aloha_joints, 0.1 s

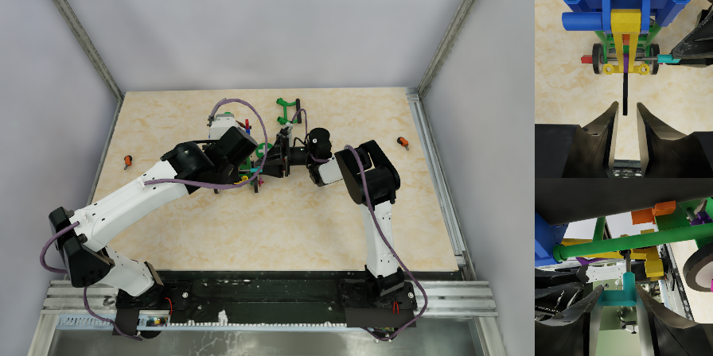R joints 23 127 61 64 -70 99, 343 12 133, -3 100 0, -20 0 -98, 32. L joints -52 85 85 -60 -35 -44, 272 86 230, 70 2 -72, 2 -100 0, 20. Camera -158 -46 946, 49 4 -87, 1 -100 -4
[-0.915, 1.490, 1.490, -1.046, -0.605, -0.770, 0.22, 0.394, 2.217, 1.069, 1.110, -1.225, 1.721, 0.36]

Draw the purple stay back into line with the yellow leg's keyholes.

[-0.896, 1.488, 1.463, -1.020, -0.588, -0.758, 0.22, 0.394, 2.206, 1.070, 1.094, -1.224, 1.708, 0.22]
